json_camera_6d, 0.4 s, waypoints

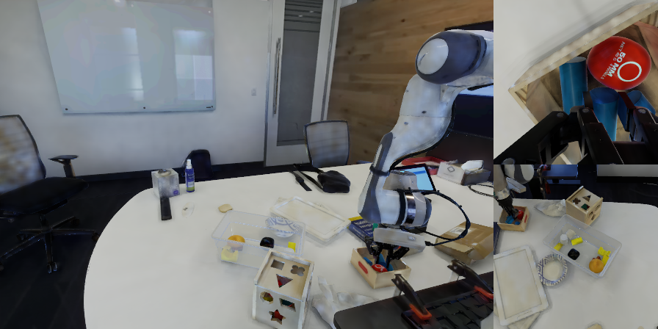R 477 345 895, 2 94 35, -94 -10 32, 30. Camera 669, 2 -94 -34
{"arm": {"position": [0.477, 0.345, 0.895], "rotation": [-0.340, 0.335, -0.879, -0.940, -0.103, 0.324], "gripper": 0.030}}

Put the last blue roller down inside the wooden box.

{"arm": {"position": [0.474, 0.346, 0.900], "rotation": [-0.338, 0.336, -0.879, -0.941, -0.119, 0.316], "gripper": 0.000}}
